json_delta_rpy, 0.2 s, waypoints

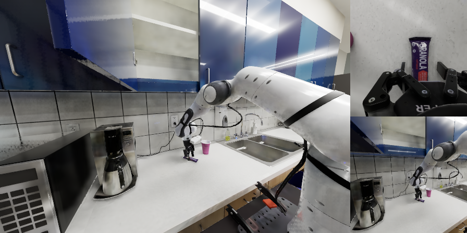R 646 28 20, -19 -12 -97, -52 86 0, 72. Camera -48 442 497, 92 -37 -13, -38 -93 -4

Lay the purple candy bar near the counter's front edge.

{"arm": {"position": {"x": 2.5, "y": -2.0, "z": -5.1}, "rotation": {"roll": -0.2, "pitch": -0.1, "yaw": 0.4}}}
